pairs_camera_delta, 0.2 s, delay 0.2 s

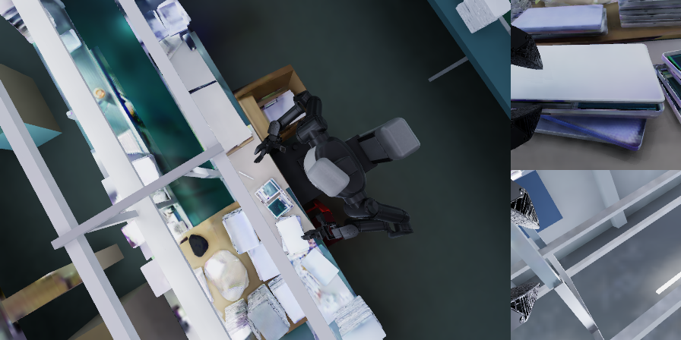R -4 -75 1267, -56 59 -59, 3 -69 -72, 65. L 342 466 1425, -65 34 68, 64 -24 73, 42. Camera 1529, 0 -6 -100

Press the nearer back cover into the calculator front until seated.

R: position x=+0 y=+0 z=+0 grip=+1 | L: position x=-2 y=-6 z=-22 rotation rx=+6.2 ry=+14.0 rz=-0.9 grip=+1
